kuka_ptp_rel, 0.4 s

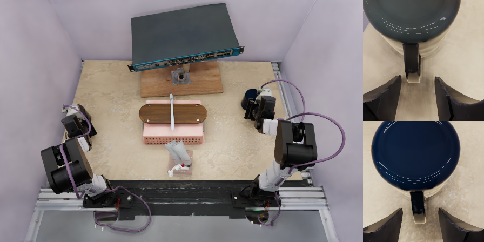R joints -7 97 40 21 -1 0, 409 -350 35, 79 -8 -60, -11 -99 -1, 47. L joints 28 84 25 22 0 -1, 306 460 30, 70 36 -61, 46 -89 1, 47. Camera -160 17 970, 48 -1 -88, 0 -100 1

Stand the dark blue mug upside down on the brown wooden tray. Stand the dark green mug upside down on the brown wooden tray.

R: PTP_REL {A1 0.12, A2 0.10, A3 -0.10, A4 0.26, A5 0.25, A6 0.02}
R: GRIP(0.0)
L: PTP_REL {A1 -0.03, A2 -0.05, A3 -0.09, A4 0.01, A5 -0.08, A6 0.17}
L: GRIP(0.0)
